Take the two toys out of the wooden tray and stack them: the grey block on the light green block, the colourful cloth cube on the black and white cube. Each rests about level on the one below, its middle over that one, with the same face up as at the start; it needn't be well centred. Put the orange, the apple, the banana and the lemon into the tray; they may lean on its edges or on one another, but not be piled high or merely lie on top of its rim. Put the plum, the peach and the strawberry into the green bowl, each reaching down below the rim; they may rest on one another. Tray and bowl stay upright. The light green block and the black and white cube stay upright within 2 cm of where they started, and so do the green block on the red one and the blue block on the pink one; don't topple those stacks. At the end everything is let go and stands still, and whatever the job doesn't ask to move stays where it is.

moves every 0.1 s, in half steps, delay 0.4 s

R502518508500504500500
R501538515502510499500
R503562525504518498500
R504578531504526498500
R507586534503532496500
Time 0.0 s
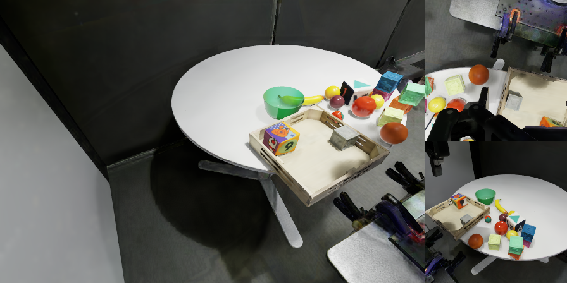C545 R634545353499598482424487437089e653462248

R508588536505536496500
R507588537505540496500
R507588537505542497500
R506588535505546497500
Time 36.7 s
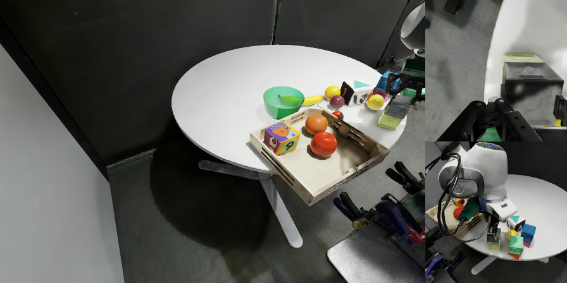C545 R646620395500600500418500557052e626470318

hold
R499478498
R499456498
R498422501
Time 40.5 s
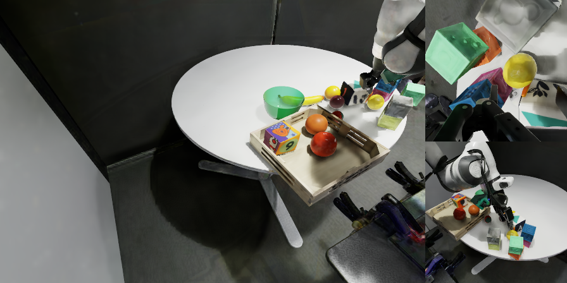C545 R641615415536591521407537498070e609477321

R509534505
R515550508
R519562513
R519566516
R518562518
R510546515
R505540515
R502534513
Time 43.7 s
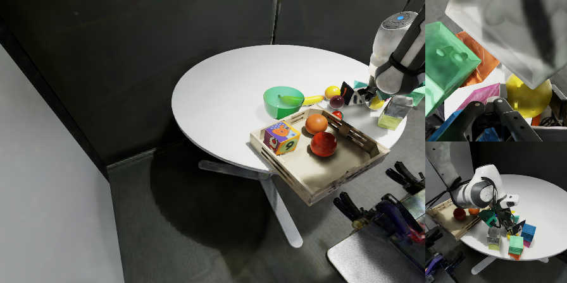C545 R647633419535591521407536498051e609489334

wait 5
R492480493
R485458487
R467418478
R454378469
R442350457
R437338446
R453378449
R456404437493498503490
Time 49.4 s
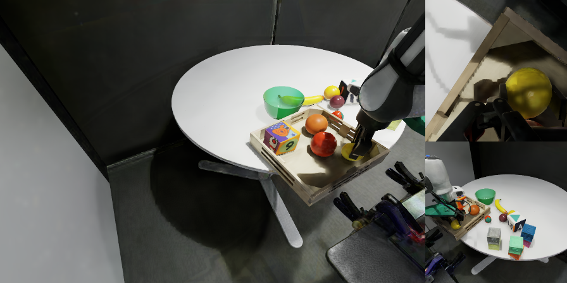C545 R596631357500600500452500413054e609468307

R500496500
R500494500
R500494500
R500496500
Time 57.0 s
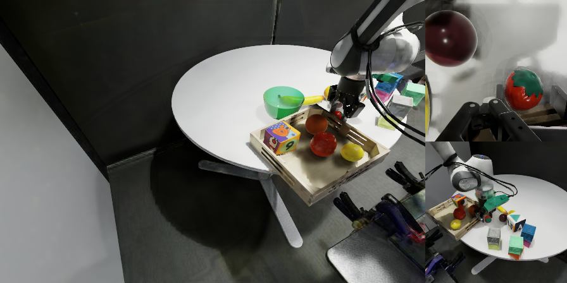C545 R604635402499600499524499403059e609482328

R498496501500502500460
R499498498500502500461
R500498496500502500461
R500498496500502500461
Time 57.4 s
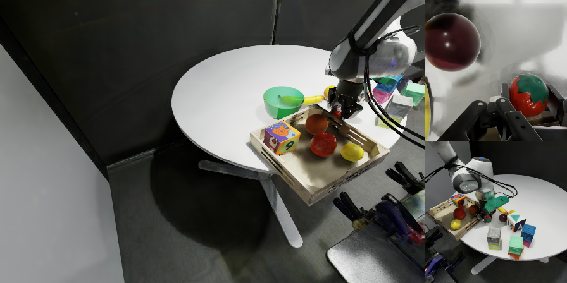C545 R604637403500600500524500403043e609483329

R500498496
R500498496
R500498496
R500498496
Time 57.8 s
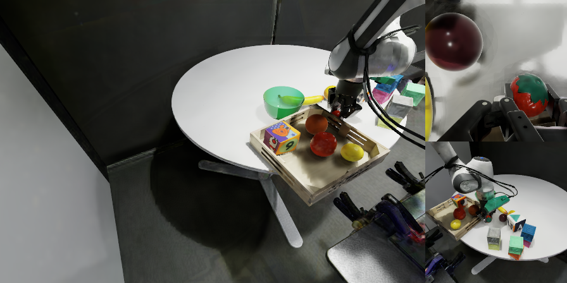C545 R604637403500600500524500403040e609483329

R500498496
R500498496
R501498497
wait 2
R499474498
R499450498
R494406501499500498490
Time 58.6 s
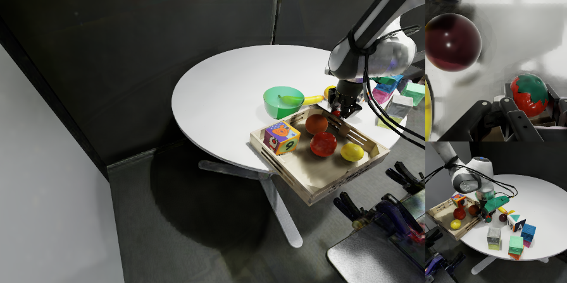C545 R604637403500600500523500403040e609482328

R491370500498502496490
R474350501497508495490
R461344501497514493490
R446372504496516491490
R440402509497516488490
R434438520496516487490
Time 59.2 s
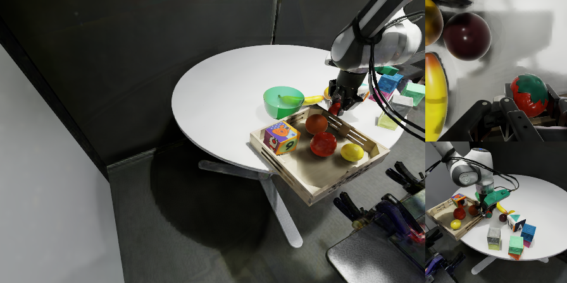C545 R602627405501600502522501402040e609478323

R432464530497518484490
R431486537497518484490
R430502544498518481490
R433520550498516481490
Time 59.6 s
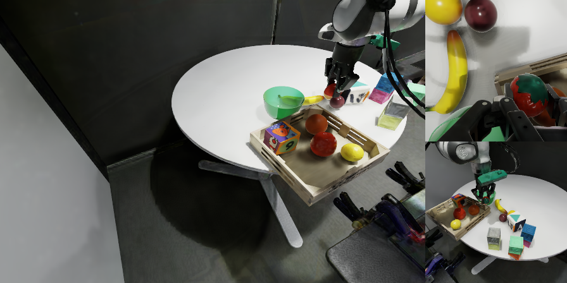C545 R592608406502600501514501401040e610471314

R432532552498516481490
R436546553498516481490
R436556553498516481490
R445570548499514483490
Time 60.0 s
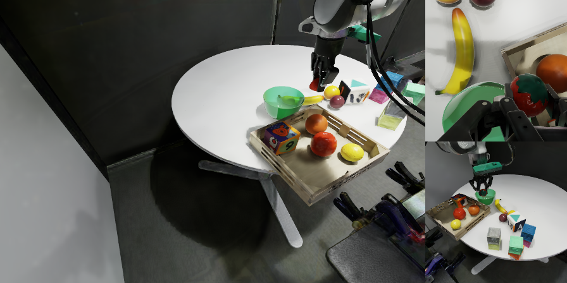C545 R579604408505600500504500400040e605473313

R453582545499514485490
R472564538498510487490
R486564531497508490490
R492558526497506493490
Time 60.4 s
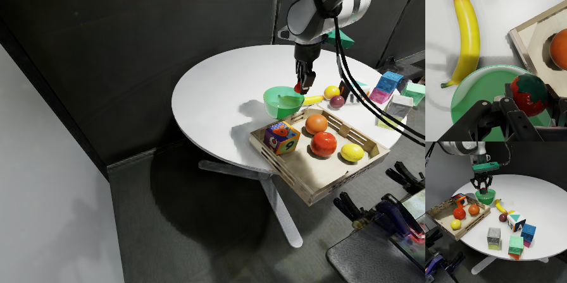C545 R568609412511599500496500400040e597480317

R495554522497504495490
R498552519496504495490
R500546518
R500540518
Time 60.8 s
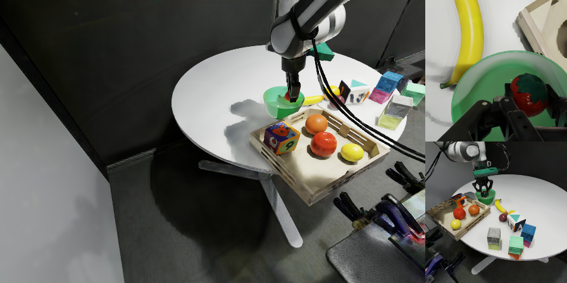C545 R563620415516599500490501400040e590490322

R501534520
R500528518
R500526518
R500526518
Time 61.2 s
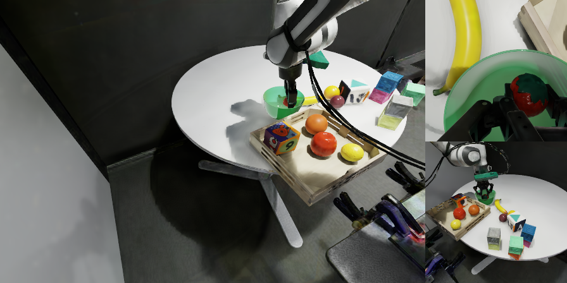C545 R563626415518598498489500401040e588494324

R500528518
R500524518
R500520518
R500514518
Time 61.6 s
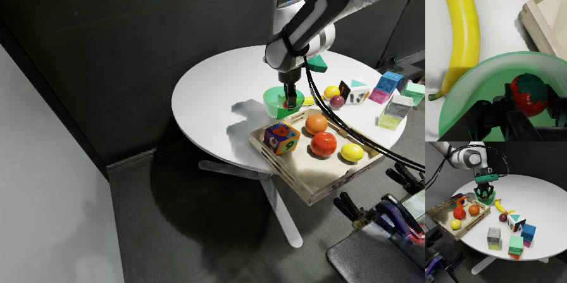C545 R563629415518598498489500401040e587496325

R498512519
R499510516
R501506511
R500504504
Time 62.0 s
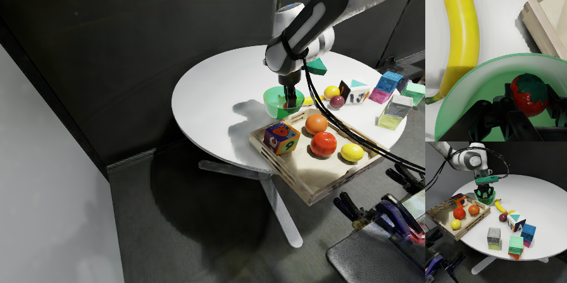C545 R564631415518598498489500401040e587498326

R500500500500498500514
R498496496500498500514
R500496496500498500514
R503496496500498500508
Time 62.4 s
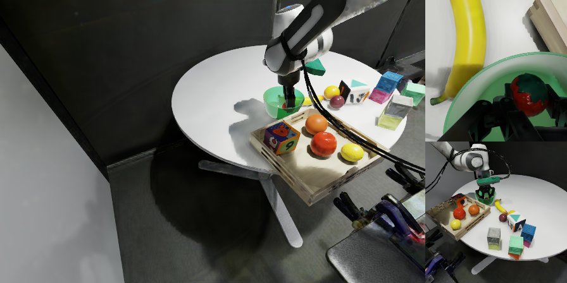C545 R564632418517598498488500401040e587499328

R503496496
R503496496
R503496496
R503496496
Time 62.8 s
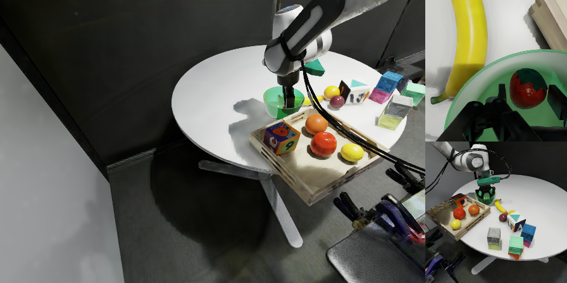C545 R563633418517598498488500401053e587500328

R503496496
R503496496
R503496496
R503496496
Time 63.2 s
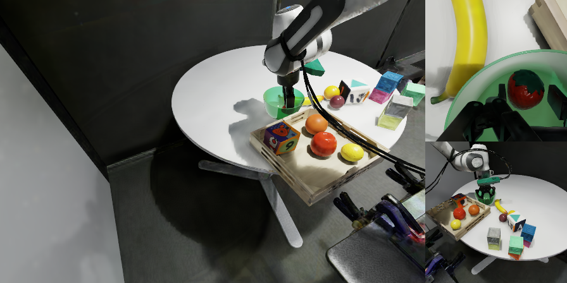C545 R563633418517598498489500401053e587500328

R503496496
R503496496
R503498496
hold
hold
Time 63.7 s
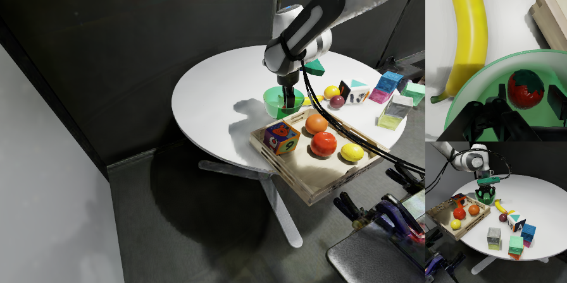C545 R563633418517598498489500401053e587500328

hold
hold
hold
hold
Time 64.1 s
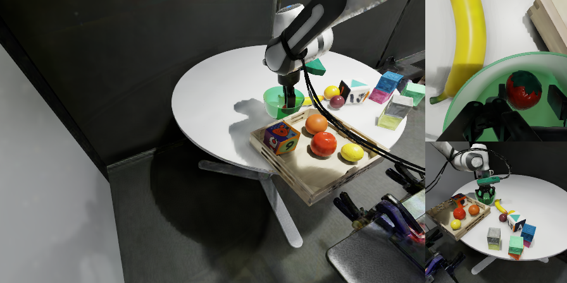C545 R563632417517599498489500401053e588499328

hold
R497478504
R495456503
R495416507501500502500
R497384508499498503500
R519374511496496506500
R536376516496494511500
R560410520494494512500
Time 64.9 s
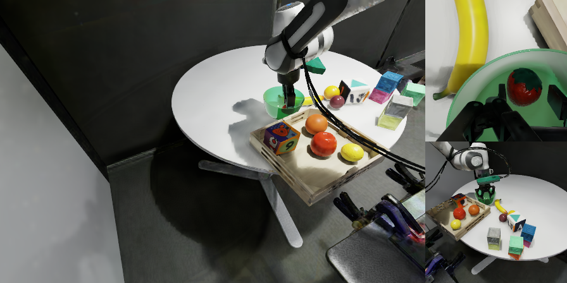C545 R563630418517599499490501400053e588497327

R576440524495494513500
R585474526493492514500
R579496526493492514500
R548506517495494513500
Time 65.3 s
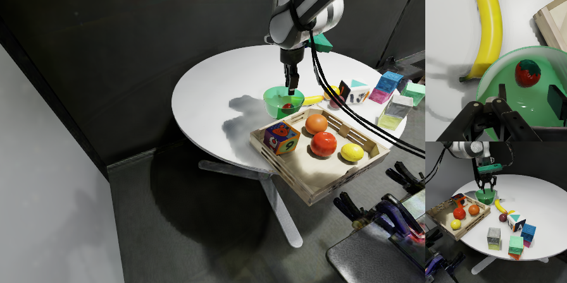C545 R564610423512599502493503400053e594489324

R532518516497496512500
R518524514497496512500
R513526514497498512500
R512524516499498512500
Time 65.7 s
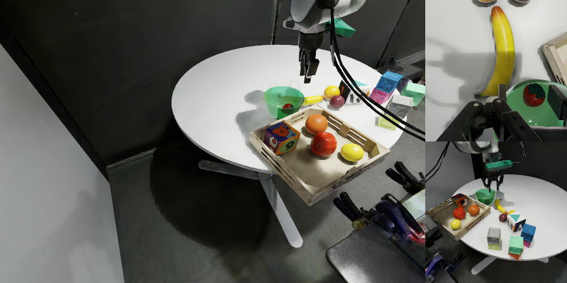C545 R578607428509600501497501400053e600485325

R508528516499500512500
R500532513500500509500
R494536512500500509500
R492536511499500507500
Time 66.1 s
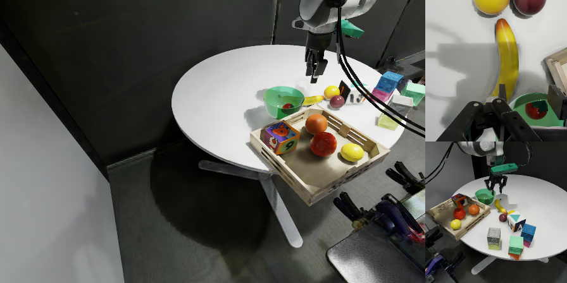C545 R583608429506600500499500400053e603485327

R492536511499500507500
R493534512499500507500
R493532514499500507500
R493526514499502507500
